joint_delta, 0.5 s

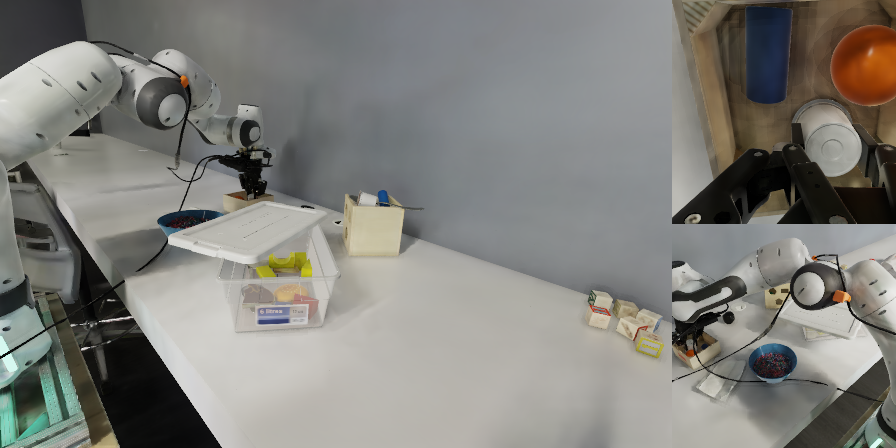R joints 8 51 25 -68 -20 122 26, 717 333 37, 8 11 -99, -13 99 9, 39. Camera 60 -749 367, 68 66 -32, 71 -71 6

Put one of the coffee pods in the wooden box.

R498497500499501497500461
